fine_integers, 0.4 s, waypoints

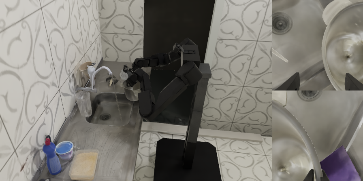R 452 -129 160, 41 39 -83, 48 -86 -17, 6. L 421 55 241, 44 -40 -81, -49 -86 16, 45. Camera 161 1562 1226, 11 -82 -56, -99 -14 0
45212,-12906,15985,-26718,-6272,-7289,581,42131,5502,24065,26529,-6400,7837,4451

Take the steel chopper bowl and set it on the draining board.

45478,-12598,17380,-26524,-6431,-7756,0,42150,5686,24055,26570,-6387,7876,4510
